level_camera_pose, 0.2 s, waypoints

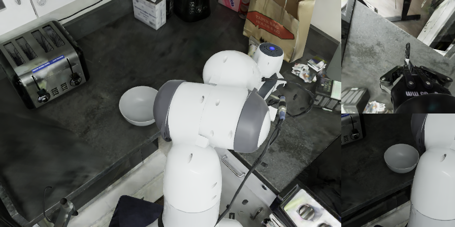R 282 1039 690, -1 100 -3, -93 0 36, 11. Camera 1112, 0 83 56, 100 0 0
R571760423499600497407500536011

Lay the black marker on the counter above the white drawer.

R576770425500600500406500533000
